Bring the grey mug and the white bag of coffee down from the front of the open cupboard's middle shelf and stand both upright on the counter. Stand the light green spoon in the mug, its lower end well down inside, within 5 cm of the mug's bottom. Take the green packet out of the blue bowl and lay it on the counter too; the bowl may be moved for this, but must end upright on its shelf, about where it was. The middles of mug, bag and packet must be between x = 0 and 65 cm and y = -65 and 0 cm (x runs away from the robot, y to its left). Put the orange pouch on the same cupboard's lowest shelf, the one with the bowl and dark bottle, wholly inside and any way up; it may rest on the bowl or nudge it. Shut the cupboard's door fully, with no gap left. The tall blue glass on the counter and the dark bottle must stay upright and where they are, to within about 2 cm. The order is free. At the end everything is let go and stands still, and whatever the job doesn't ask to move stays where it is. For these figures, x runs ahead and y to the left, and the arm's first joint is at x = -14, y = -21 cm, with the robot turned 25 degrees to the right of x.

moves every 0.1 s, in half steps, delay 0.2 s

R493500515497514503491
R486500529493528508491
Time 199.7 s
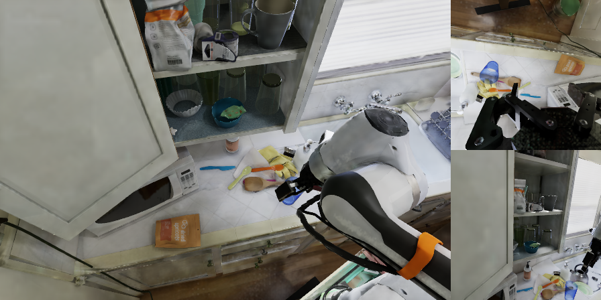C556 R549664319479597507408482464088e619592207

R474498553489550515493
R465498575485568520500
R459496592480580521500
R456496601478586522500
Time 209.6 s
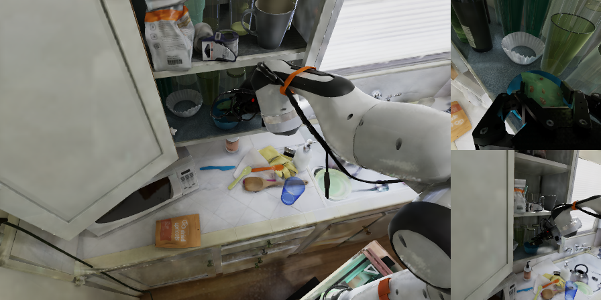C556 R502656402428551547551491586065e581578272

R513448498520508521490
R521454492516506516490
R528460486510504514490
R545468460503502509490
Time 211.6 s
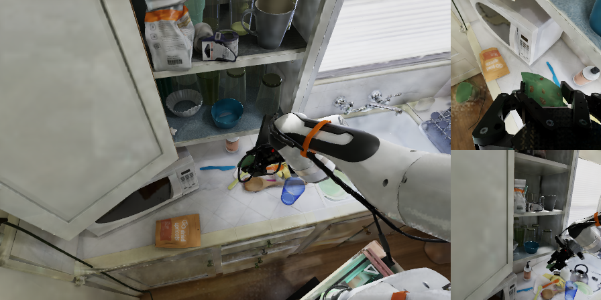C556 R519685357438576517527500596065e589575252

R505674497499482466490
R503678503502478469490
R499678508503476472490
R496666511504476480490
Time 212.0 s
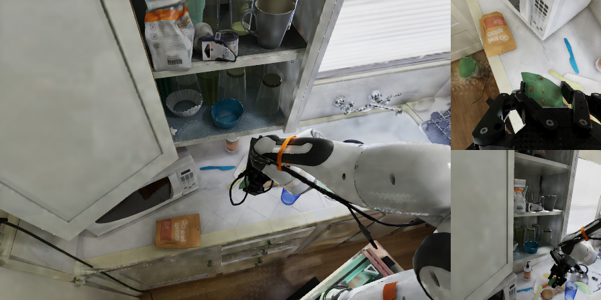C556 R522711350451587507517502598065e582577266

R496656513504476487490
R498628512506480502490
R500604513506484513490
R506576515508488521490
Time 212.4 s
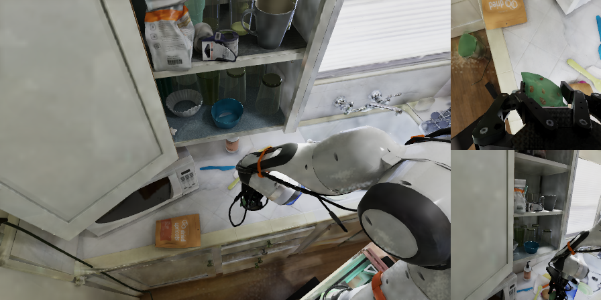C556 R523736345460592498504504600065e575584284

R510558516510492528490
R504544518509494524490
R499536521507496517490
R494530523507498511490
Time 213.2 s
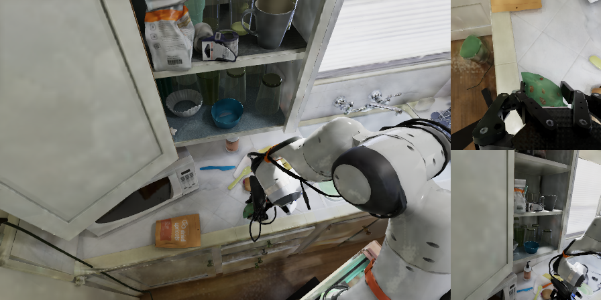C556 R525754341447585495494502600065e575595303

R496498524506504500490
R496496524506504500490
R500498519
R502500513
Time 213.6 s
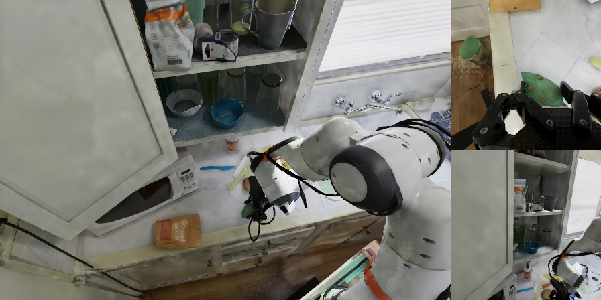C556 R524755342446584495494502600065e575597304

R504502508
R503504503
hold
hold
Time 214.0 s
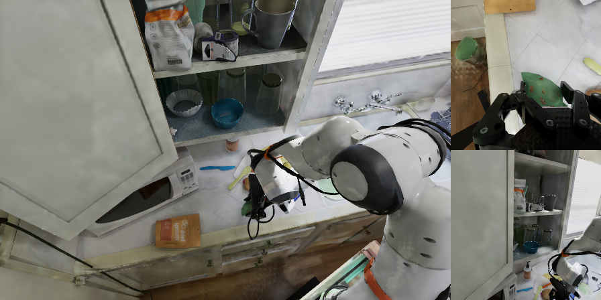C556 R524754345446584498495500600065e576597304

hold
hold
hold
R500498500500500500514
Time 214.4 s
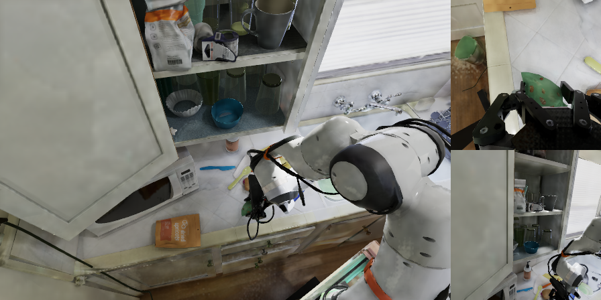C556 R524755345446584498495500600065e576597304

R501498498500500500513
R501498498500500500513
R501498498500500500507
hold
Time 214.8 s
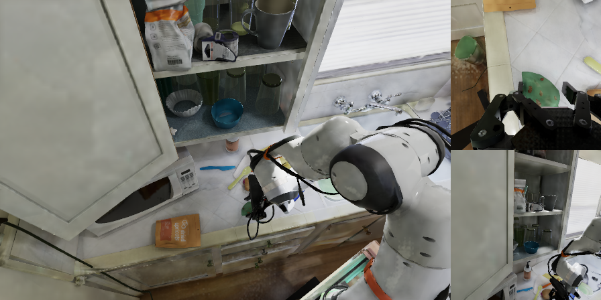C556 R524755345446584498495500600075e576597304

hold
hold
hold
hold
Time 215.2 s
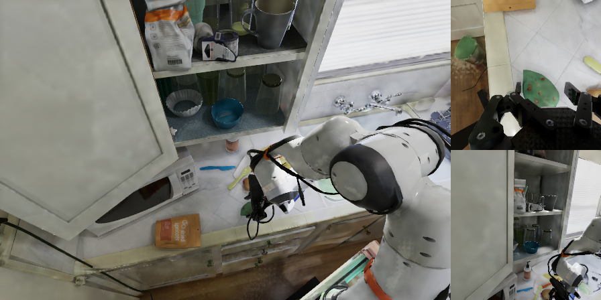C556 R524755345446584498495500600079e576597304

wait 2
R506464500
R511430499
R513398492501494496500
R513374481503488492500
R502376463506478487500
R491388444509470480500
R478398421514456469500
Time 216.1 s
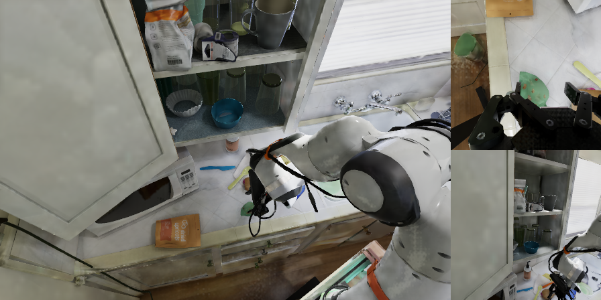C556 R525745347449586499491496600079e577590296

R469406408519446462500
R466406405527440456500
R466404405530438453500
R471412415532442456500
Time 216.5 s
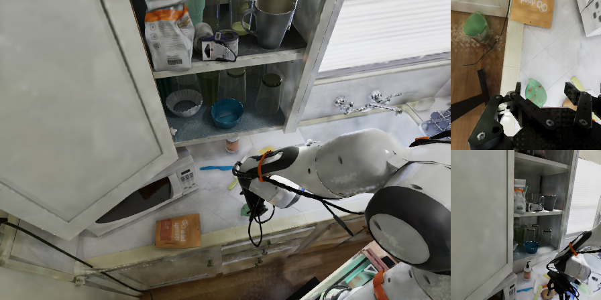C556 R520731338462592495466491594079e577581279

R478420425530448459500
R482440439525454464500
R482456454521458467500
R471476472518460470500
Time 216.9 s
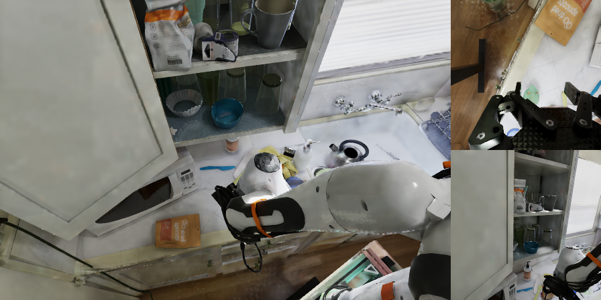C556 R511719327482598502436487576079e578577263

R461490485518462472500
R442506502516462476500
R430522515515464480500
R406548534513462481500
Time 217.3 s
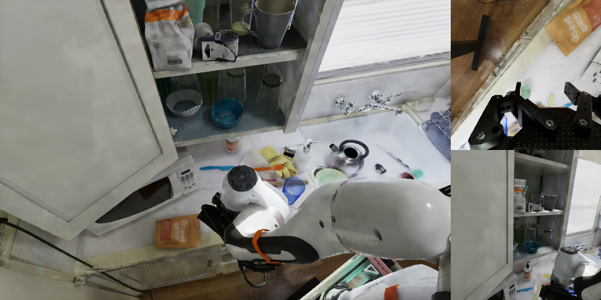C556 R506714321492599510420488559079e579576257

R388572547510460482500
R364592560509458484500
R349608568511456487500
R341616574513456485500
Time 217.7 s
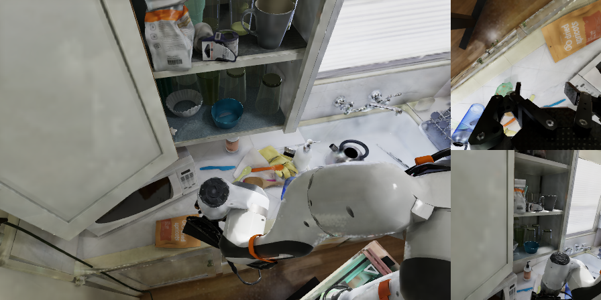C556 R492717324497598520407490535079e572580268

R338620577515454486500
R337618579518454485500
R339616579520452485500
R361606576518458485500
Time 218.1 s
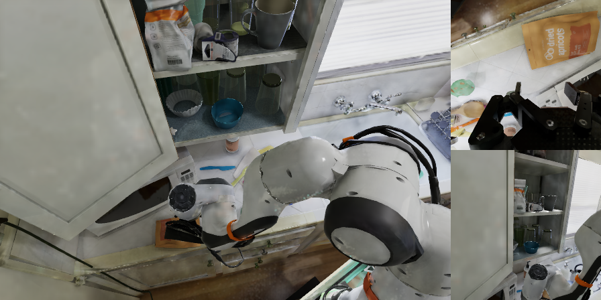C556 R470730331495597525401492510079e558592287

R382598570517462487500
R421600560515474488500
R450602551513482492500
R476580541511490493500
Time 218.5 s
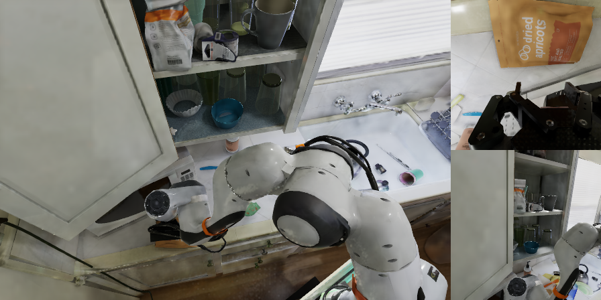C556 R450743337493595529401496488079e544609296

R489552532508494494500
R493526527508496496500
R496510526508496496500
R499506523508498496500
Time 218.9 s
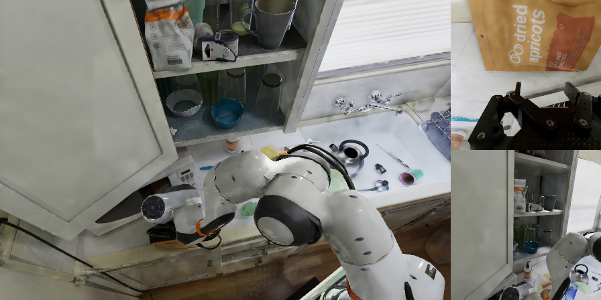C556 R446753340493595531401498484079e538619298

R502508520508498496500
R503510516506498496500
R505510510
R503508505
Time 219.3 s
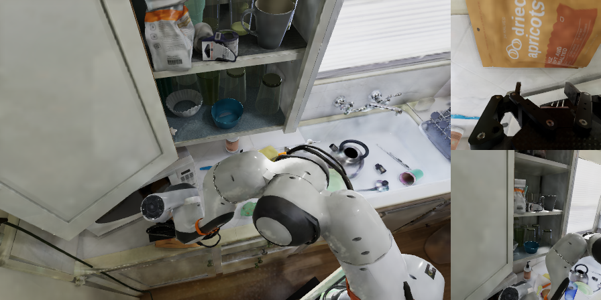C556 R445753342493594532402499483079e538620299

R501502503
hold
hold
hold
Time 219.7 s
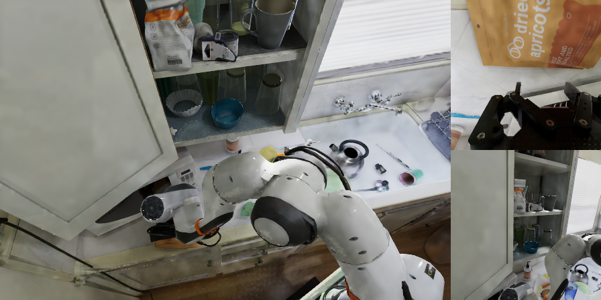C556 R445755343494594533402500482079e537621299

hold
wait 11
R506520502500500500490
R509542505500500500490
R509550497500502500492
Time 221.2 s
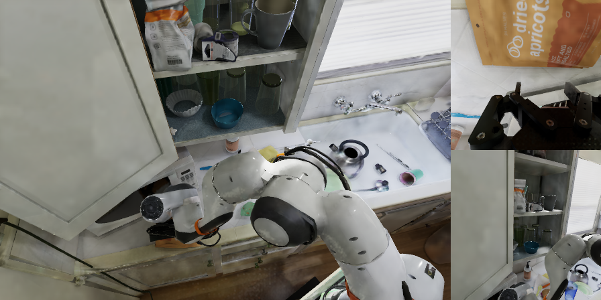C556 R445755343494594534402500482077e537621299

R506552487
R502540469
R497526457501500504500
R498514449501502504500
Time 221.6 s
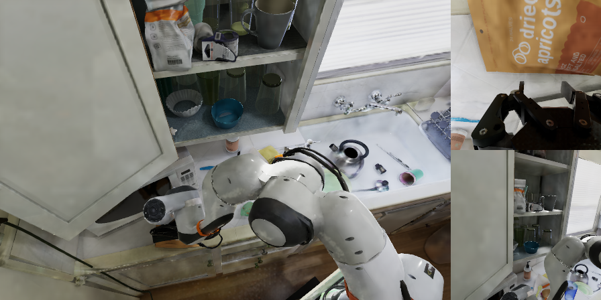C556 R448760342497594534401502484068e536623299

R501508446
R506502445
R509498446499500504500
R513496449
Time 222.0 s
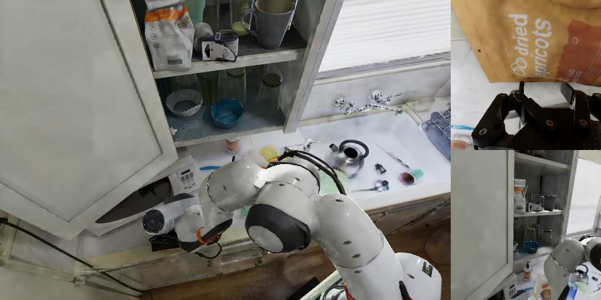C556 R448762335497594534401502486068e534623296

R514498452
R512484464
R508468475
R506434487
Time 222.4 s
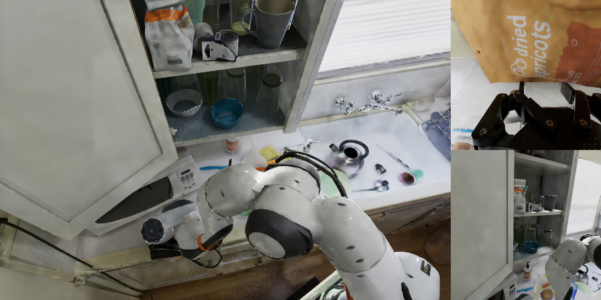C556 R449762329497594534401502487068e534620294

R504404495499498502500
R509402484504494495500
R518412472508488488500
R531438443517478474500
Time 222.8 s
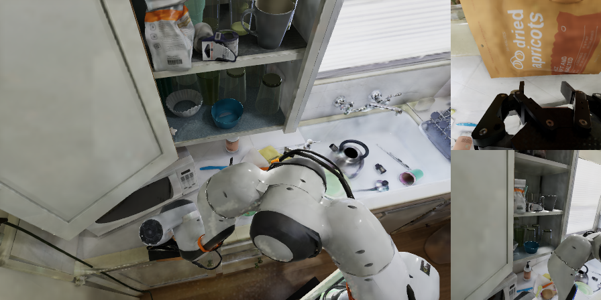C556 R448754328496593536401500487068e535615291

R539462420525472464500
R542476398534464454500
R542478392542458451500
R540478391545456447500
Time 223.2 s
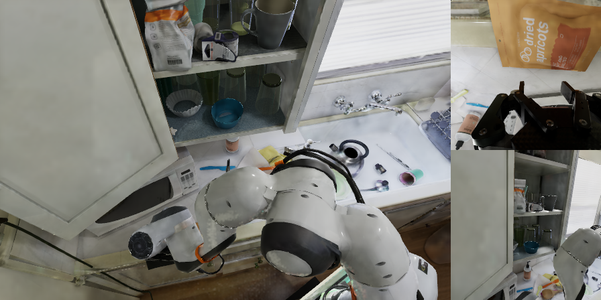C556 R451745321503590544403514480068e536608284

R540476399545456447500
R535484415540460448500
R528494429534462448500
R519518447526468446500
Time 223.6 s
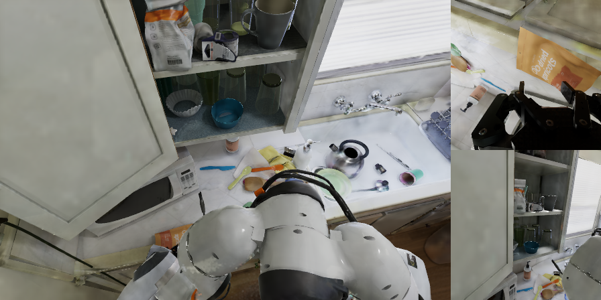C556 R457742303514574565415543469068e531608270

R513540460521472442500
R502560473516478438500
R494574479513482437500
R490582480511486436500
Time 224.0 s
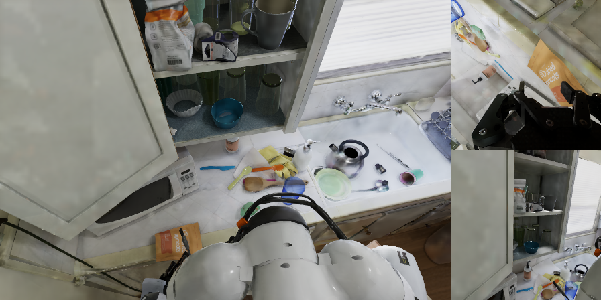C556 R463741293520558579435568467068e525612260

R490586480511490436500
R493586477509492435500
R494586473509494435500
R497576482506496445500
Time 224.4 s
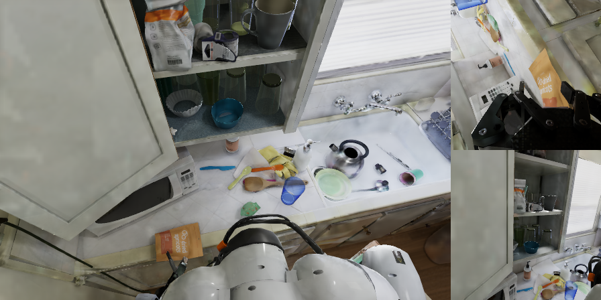C556 R464747291527545585457585469068e518624256

R501564492504498455500
R506546513499502470500
R510530528496504480500
R513518538494504487500
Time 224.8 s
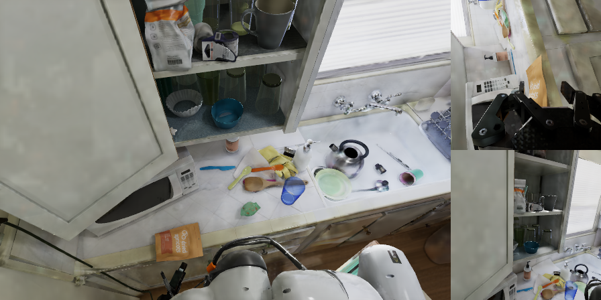C556 R464756289533530590483595475068e513641249

R515514543493504489500
R518514542492502491500
R520514542492502493500
R522512543489500494500
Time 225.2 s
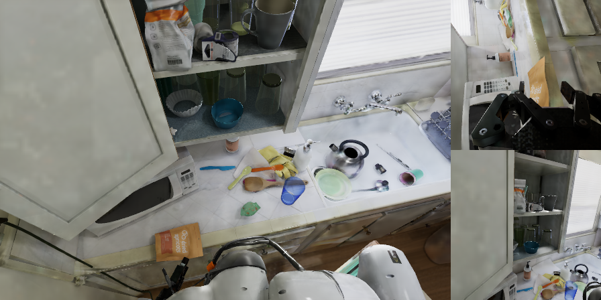C556 R466757294535527590486596477068e512644250

R519510544489498494500
R513508532489496494500
R509508518489496496500
R503510505489494496500
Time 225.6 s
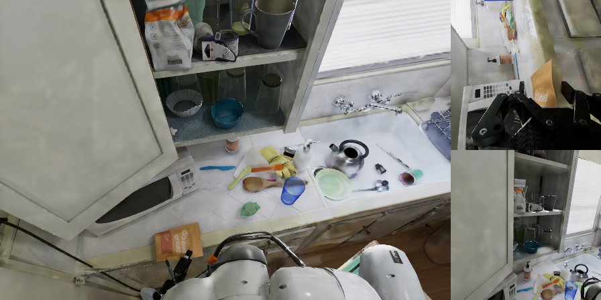C556 R469757301538526589487597478068e512643253

R500512500491494497500
R500512500491494497500
R500514500491496497500
R500510500493496496500
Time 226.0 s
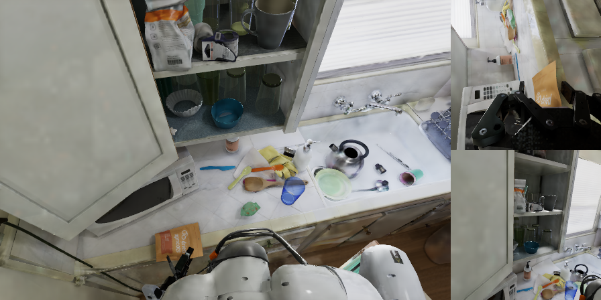C556 R470757302538526589487596477068e513642254

R499506502495498496500
hold
hold
hold
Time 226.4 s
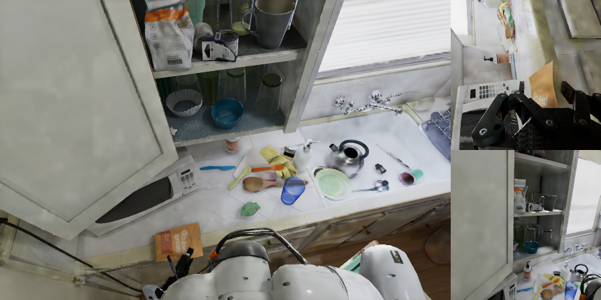C556 R470758302536529589489596474068e513641254

hold
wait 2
R499500502500494500500
R501500504500490500500
R501500509500484500500
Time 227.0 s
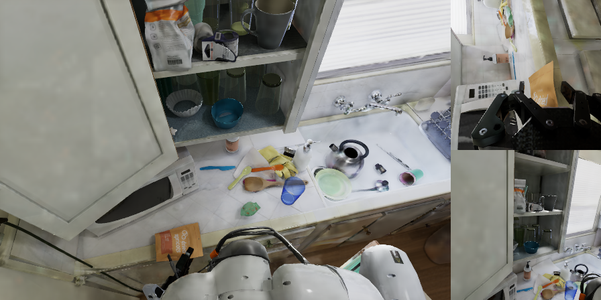C556 R470758302536529589489596473068e513641255

R503498509500484500500
R504496512499482502500
R505494510501482503500
R506494508501488504500
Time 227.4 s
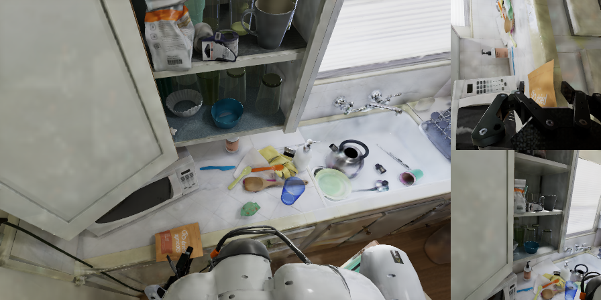C556 R469759303530529591493596472068e513639255

R505494504503494505500
R504494501503498505500
R500496500502500507500
R500498500502500507500
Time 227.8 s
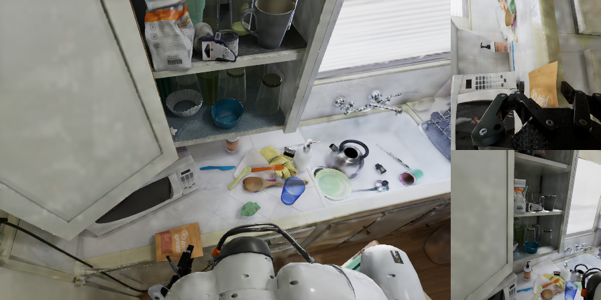C556 R470759305525529592495596471068e514636255

hold
hold
hold
hold
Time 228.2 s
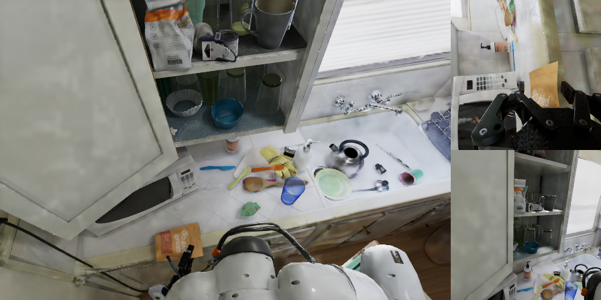C556 R470758305524529593493596471068e514636255

hold
hold
R499500497501500498460
R499500497500500500460
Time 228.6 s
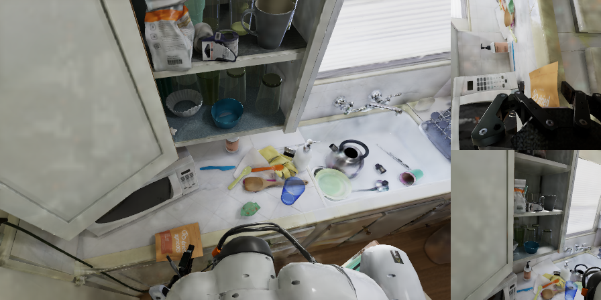C556 R470758305524529593492596472068e514636255

R498500499500500500460
R500500500500500500460
R500500500500500500460
R500500500500500500467
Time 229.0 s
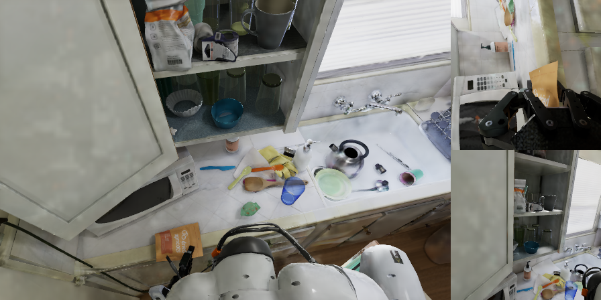C556 R470758304523529593493596472044e514636255

R500500500500500500477
R500500500500500500488
hold
hold
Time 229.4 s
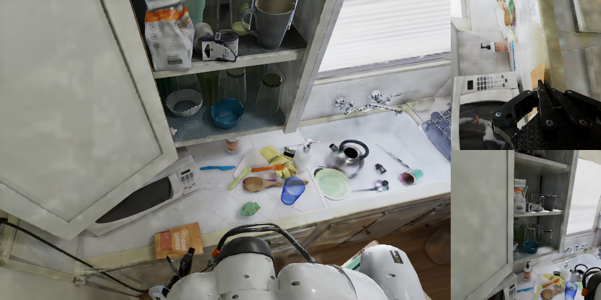C556 R470758305523529593493596472003e514636255

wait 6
R496466494
R490434491
R506404500498504499499
R524382510498508499499
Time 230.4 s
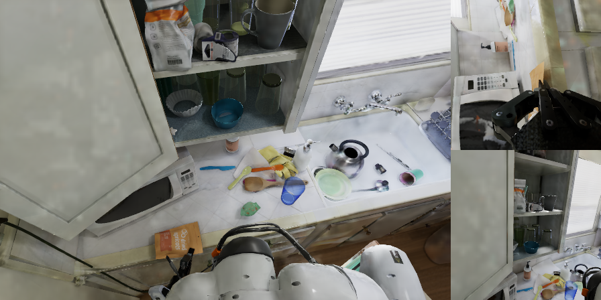C556 R469757304523529593492596472001e515634255

R564372536497514497499
R594368559497518497499
R623362581494520498499
R640360593494522500499
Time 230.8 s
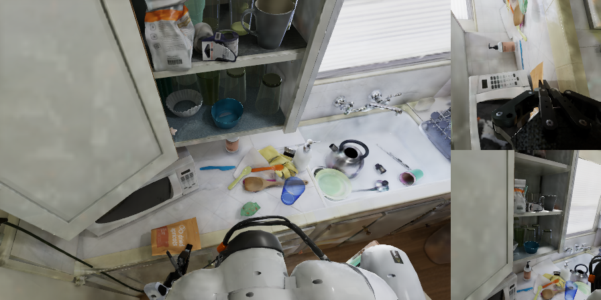C556 R470743306524530592489595472001e519623255

R642358593491520501499
R637358588491518501499
R627358580492512504499
R617358574494506504499
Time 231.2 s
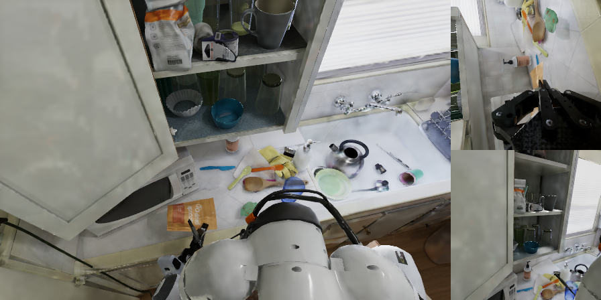C556 R485727319532529590486595474001e529607261

R603356572498498506499
R593350575502492507499
R586342579506484508499
R581332581508480509499
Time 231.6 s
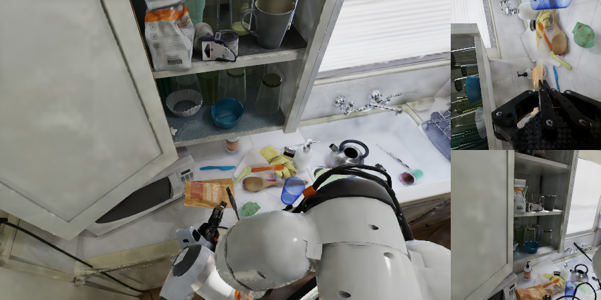C556 R503705334536531588481595474001e550588263

R580324583510476509499
R579318585511474512499
R578316583513474513499
R579316581515474511499
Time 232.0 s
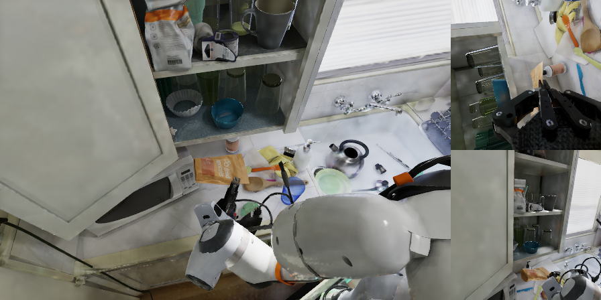C556 R514684347527529592478595477001e574578259

R570334569514476509499
R559354557513480506499
R539398534509486503499
R521434520508492501499
